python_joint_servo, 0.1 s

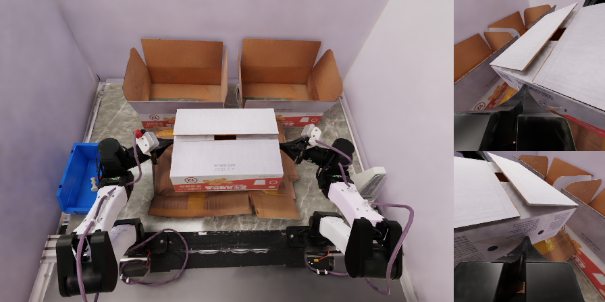R joints -5 57 17 37 -65 -9, 262 -181 197, 50 87 -1, 86 -49 16, 0. L joints 3 56 21 33 62 14, 274 178 218, 53 -85 0, -82 -52 -24, 0. Camera -191 45 943, 50 -6 -86, -5 -100 4
right.servo_j([-0.091, 0.987, 0.299, 0.650, -1.143, -0.162])
right.gripper.move(0.000)
left.servo_j([0.047, 0.971, 0.373, 0.576, 1.074, 0.251])
left.gripper.move(0.000)

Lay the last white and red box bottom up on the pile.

right.servo_j([-0.064, 1.054, 0.235, 0.841, -1.177, -0.390])
left.servo_j([0.025, 0.982, 0.292, 0.680, 1.096, 0.498])
